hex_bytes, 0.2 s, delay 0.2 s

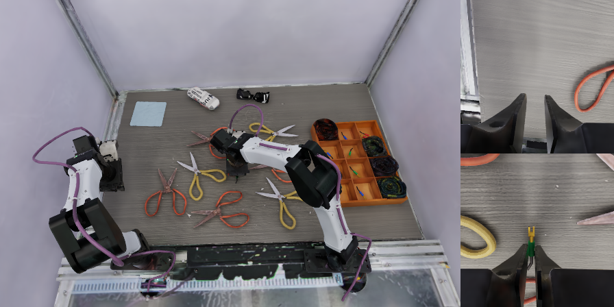R -4 930 471, -2 94 35, 100 1 2, 6. L -404 863 393, -5 94 33, 99 -1 16, 22. Camera 955, -3 86 51, 100 3 0

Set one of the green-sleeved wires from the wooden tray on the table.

7F97FE7FF7F87F37FDFFF800800800800800800BF4
